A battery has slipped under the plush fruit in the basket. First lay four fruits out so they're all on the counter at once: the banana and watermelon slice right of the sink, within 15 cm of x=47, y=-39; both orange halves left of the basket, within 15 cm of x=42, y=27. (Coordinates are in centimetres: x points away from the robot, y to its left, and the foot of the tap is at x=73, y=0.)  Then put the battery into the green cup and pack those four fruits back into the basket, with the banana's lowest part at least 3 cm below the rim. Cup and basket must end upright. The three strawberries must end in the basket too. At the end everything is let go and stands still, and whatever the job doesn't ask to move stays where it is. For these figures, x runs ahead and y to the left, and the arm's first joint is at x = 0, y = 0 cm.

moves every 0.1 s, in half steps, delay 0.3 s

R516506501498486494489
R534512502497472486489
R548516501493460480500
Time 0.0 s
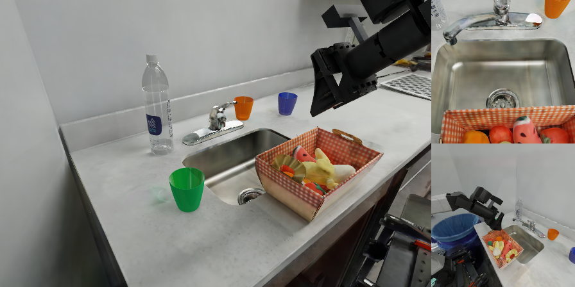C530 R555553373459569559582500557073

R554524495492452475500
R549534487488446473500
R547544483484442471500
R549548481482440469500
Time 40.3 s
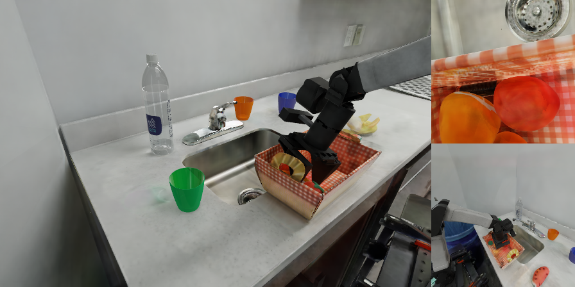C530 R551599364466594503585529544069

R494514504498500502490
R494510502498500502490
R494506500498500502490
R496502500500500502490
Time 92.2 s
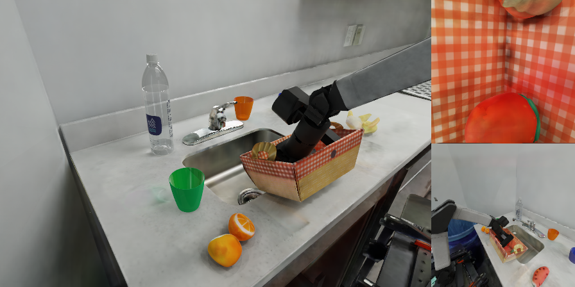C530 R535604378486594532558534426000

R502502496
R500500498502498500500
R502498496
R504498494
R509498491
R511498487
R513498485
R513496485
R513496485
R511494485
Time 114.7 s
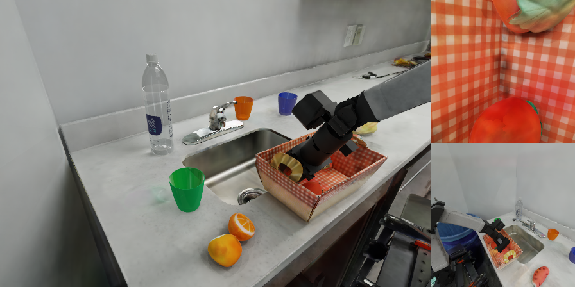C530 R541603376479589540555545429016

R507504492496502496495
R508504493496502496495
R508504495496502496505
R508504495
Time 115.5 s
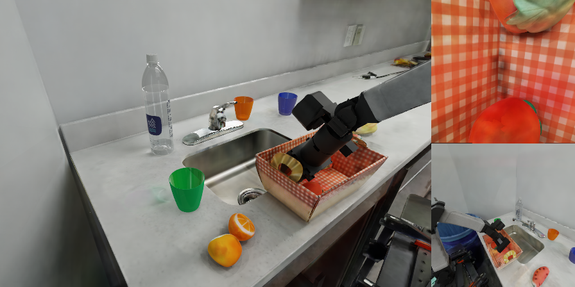C530 R541604376480589540555544429012

R504502498
R504502498
hold
hold
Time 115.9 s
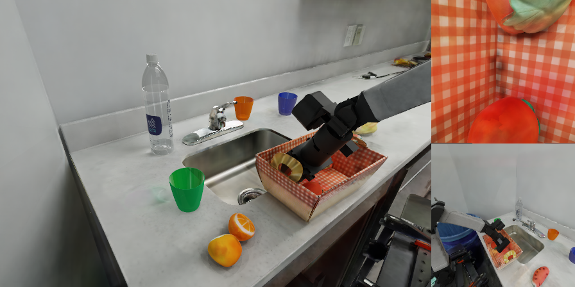C530 R541604375480590540554544428012

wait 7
R503476488
R503452478
R506428472
R494404476502498506500
R476364496511490513500
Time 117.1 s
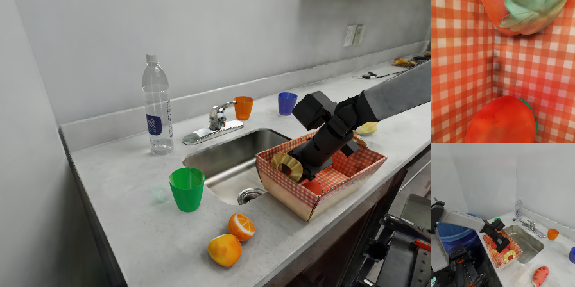C530 R543604374483591539555541427012

R463330516519480517500
R454352529523482522500
R456346529525474520500
R464344524523468514500
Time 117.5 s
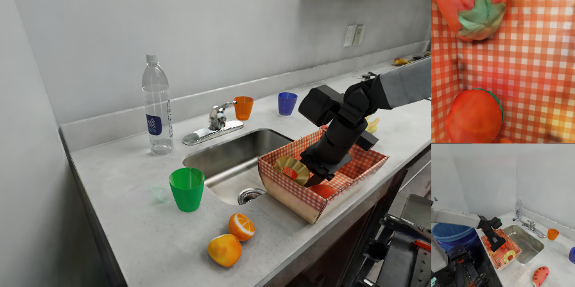C530 R550598365494595530560528425012

R462324524523460512500
R458352529525468518500
R459358521523466516500
R448378503520462507500
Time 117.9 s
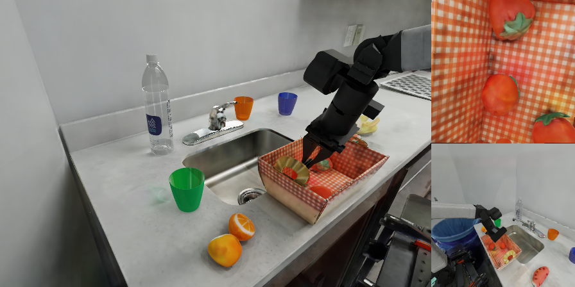C530 R550580365493595531570527433012

R428366493520454505500
R401384488523454510500
R391414479519458509500
R397442477517466509500
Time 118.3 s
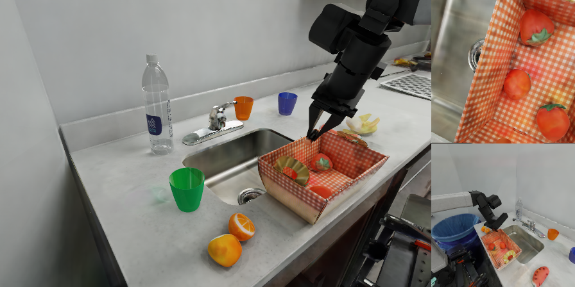C530 R549563365492594533581525447012

R393454481515472511500
R387456485517474517500
R381452484519476521500
R375460484519474521500
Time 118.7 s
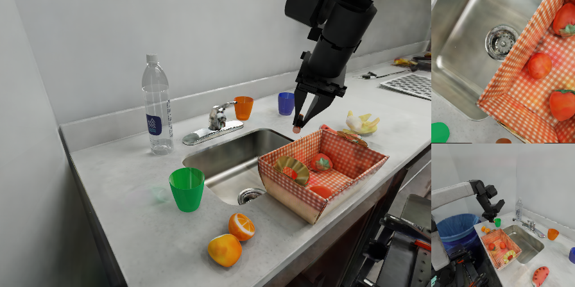C530 R538555358492594533593519467012

R371468482519474521500
R371474482517474523500
R375490484515474523500
R377500486515472523500
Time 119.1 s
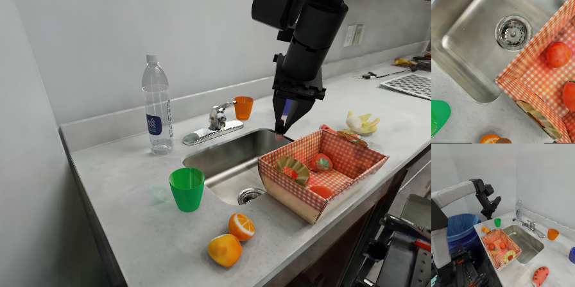C530 R527555352494594534597513482012

R379508486514472525500
R378518492514472527500
R376524496514472531500
R382528498512474533500
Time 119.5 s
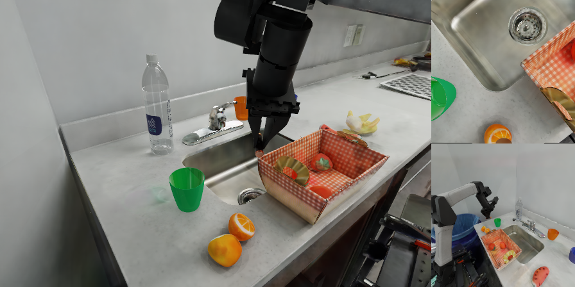C530 R519560347496594535600506495012

R391518505510480533500
R393510505510482535500
R395502507510484537500
R399502506510486537500
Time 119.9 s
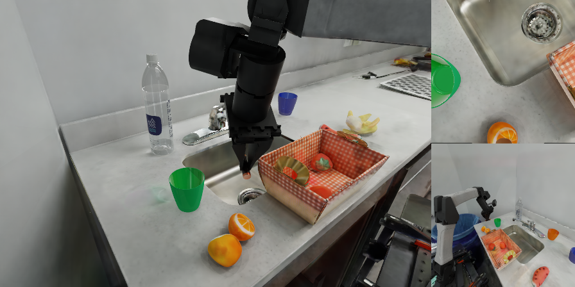C530 R512570342497593536599499511012

R402502504508488537500
R404500504508490537500
R406496504506490536500
R407490506506492536500
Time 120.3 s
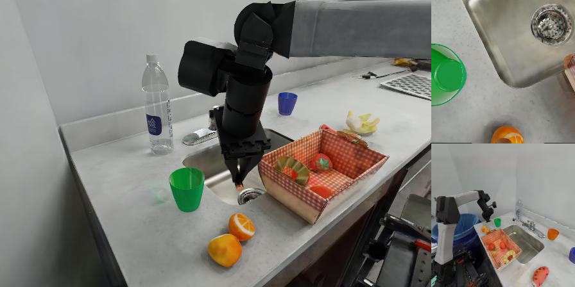C530 R510575342496593537598497517012

R407490506506492536500
R410490504506492536500
R410490502504492536500
R414486502504494536500
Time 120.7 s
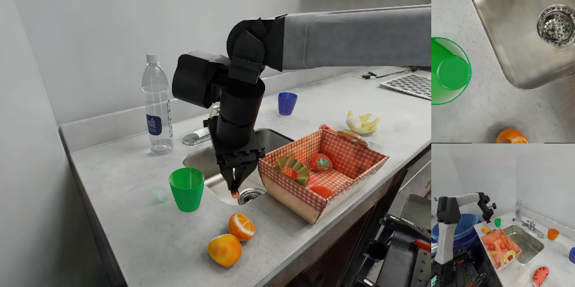C530 R507579341496593538598496521012

R416482505504496538500
R418478505504496538500
R418474505504498538500
R418470505504498538500
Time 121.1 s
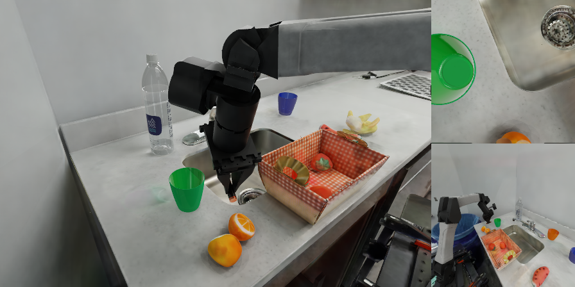C530 R506581341495592538597495524012

R418470505504498538500
R420470505504498538500
R427470507502498534500
R437474508502500530500
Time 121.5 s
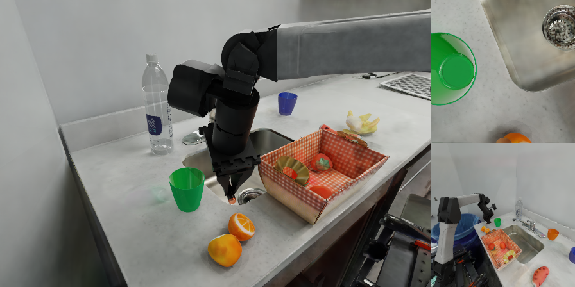C530 R506582341494592538597496524012

R451478509502500524500
R467488508503500516500
R482494507501502510500
R490496505
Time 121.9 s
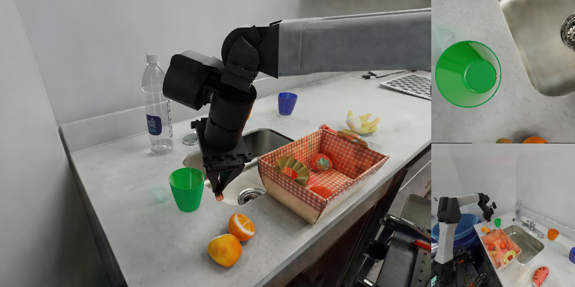C530 R499579341485591538596505526012

R498498504
hold
R504500502
R504500502
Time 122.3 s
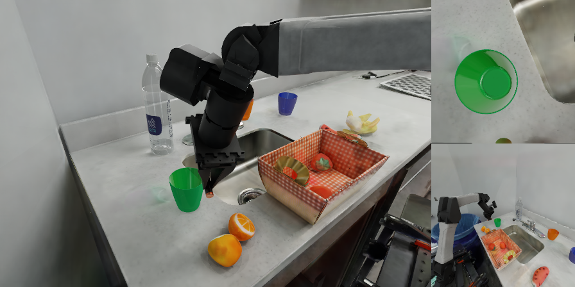C530 R495578341479590539596511526012

R504500500
R504500500
R504500500
R504500500
R504500500
R504500498
R491506517502486498500
R478510533504470498500
R465514548504458498500
R456518559506450498500
R454522559506446496500
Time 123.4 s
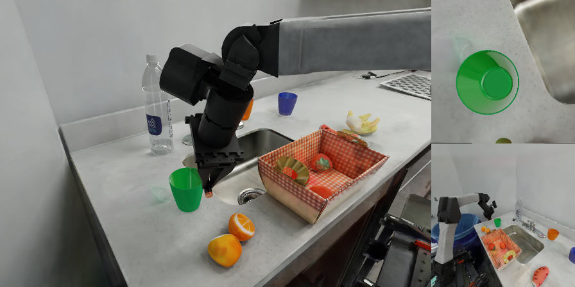C530 R495578342479590538596511528012

R454522553506442496500
R455524545506440496500
R459526543506440496500
R468542532502452494500
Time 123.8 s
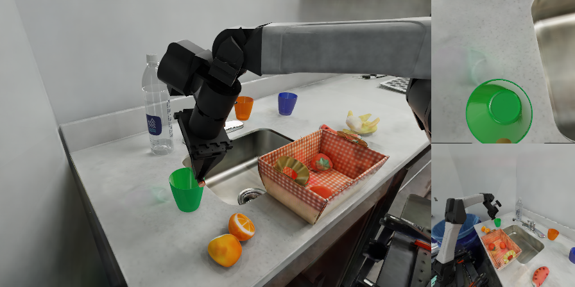C530 R490579351472589535588510546012

R479554521501466492500
R487560509497476490500
R492548503497484492500
R490540501498488496500
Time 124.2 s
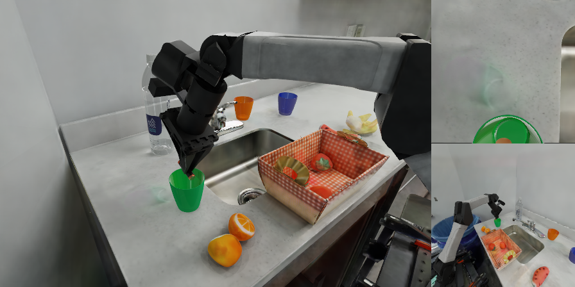C530 R484582357465589530576508565012

R494532502500492498500
R494530502
R496536502
R496534500
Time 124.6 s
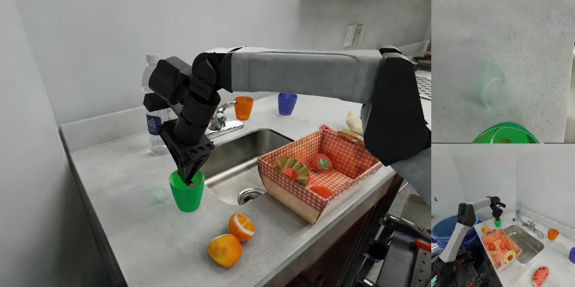C530 R483588358466590526572507569012

R494526500
R494522502
R494522502
R496520502500496500514
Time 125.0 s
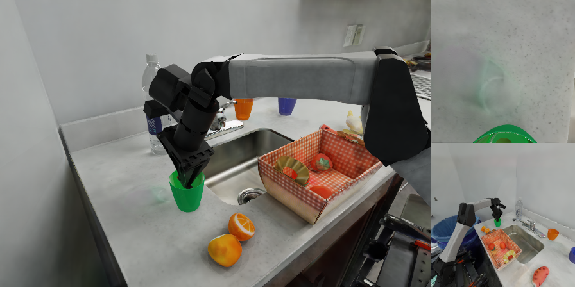C530 R483592358467591526572506569012

R496514500500496500511
R496508502502496500507
R496508500
R496508502
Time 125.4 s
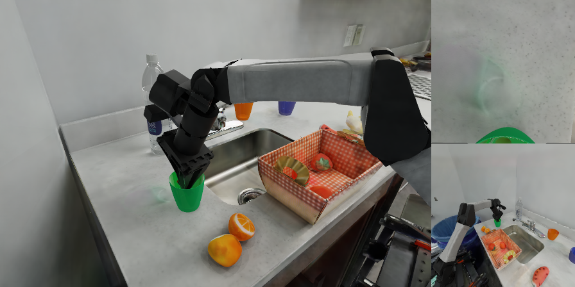C530 R483594358467591526572506569020

R498508502
R498510500
R500510500
R502510498
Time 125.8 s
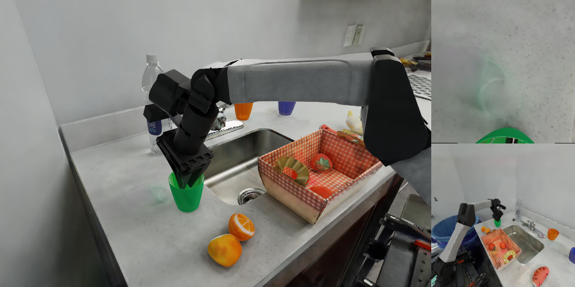C530 R482594358466590526571506570021

R502508500
R502504498
hold
hold
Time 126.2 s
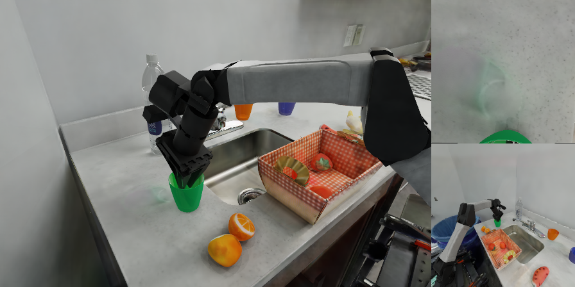C530 R482595358466590526570506571021

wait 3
R506460500
R510416501
R520408475502512498540
R534420446502524498540
R548462441497526490536
R549470425497530490514
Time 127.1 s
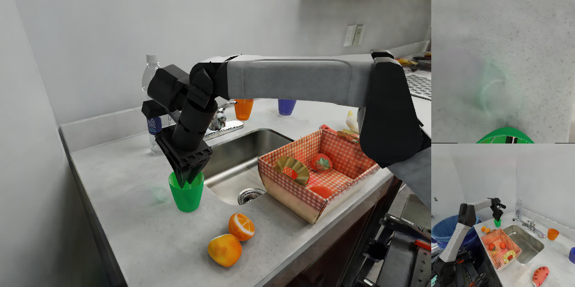C530 R481589359465590527570506571027

R541462426500536498500
R542456435502538500500
R538446432504540504500
R534442432505540508500
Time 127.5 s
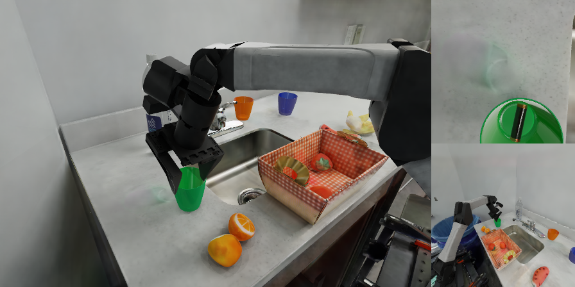C530 R486587349473592528577503564070

R541450428506540506500
R545454425506542504500
R543458427504542502500
R542460435504542502500
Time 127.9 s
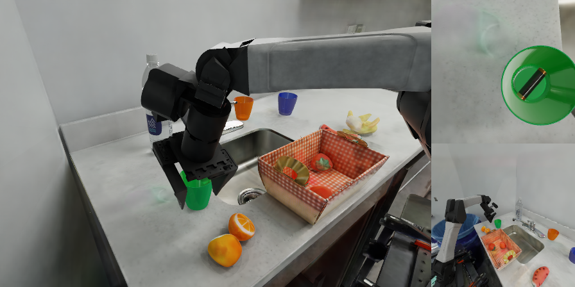C530 R492585338480593532586501551070

R535464456504534502500
R534464466504530502500
R532464474504528504500
R532464474506526504500
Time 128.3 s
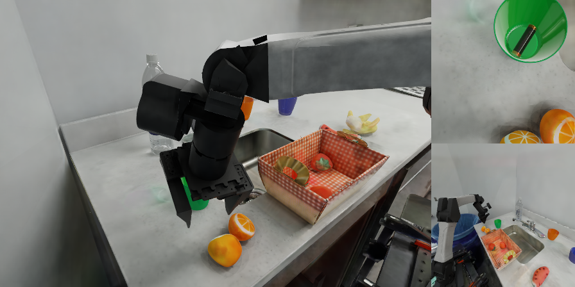C530 R497583325487593535592499538070

R528464474504522504500
R524464475504518504500
R521464481504516504500
R521464485504514504500
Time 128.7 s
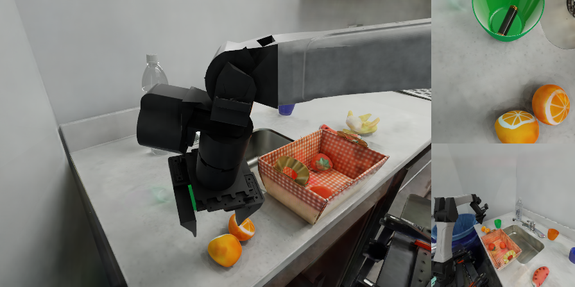C530 R500583320492592537596497528070

R519464487504514506500
R517462485504512506500
R517464487506512506500
R514464493506508506500
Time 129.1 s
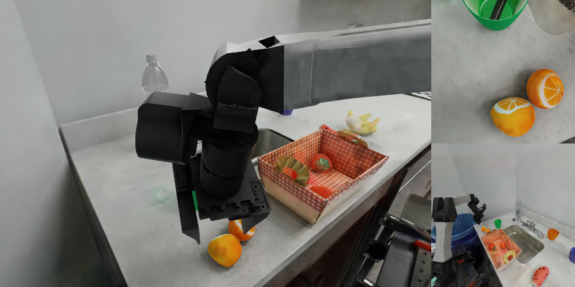C530 R502583317495593538597496522070

R512466497504506506500
R512466503504506506500
R510466503504504506500
R510466503504504506500
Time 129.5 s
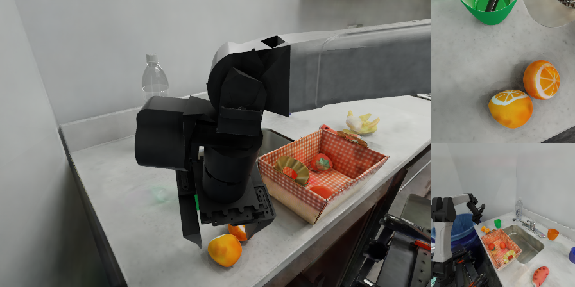C530 R503582314496592538598496519070

R510466503504504506500
R508470503504504506500
R506480502
R502494500
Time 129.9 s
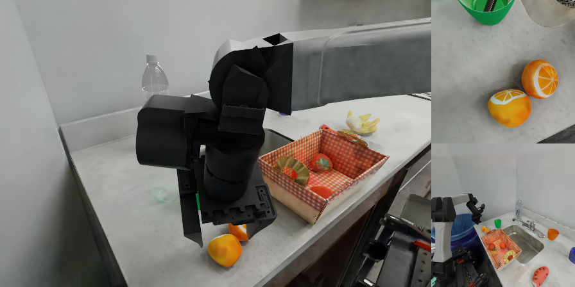C530 R504581314496592539598497518070

R500504498
R498506498
R498508498
R498506500
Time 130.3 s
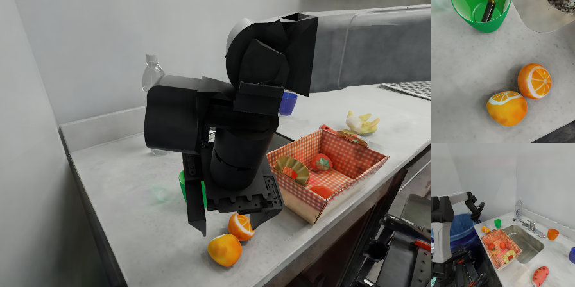C530 R504577315494591540599499516070

R498506500
R498506500
R498506500
R498506500
R498506500
R504522526500508496500
R511536551500516496500
R512546563500522494500
R510560569500524496500
R500568562502522500500
R497566544502516502500
R490568527502510504500
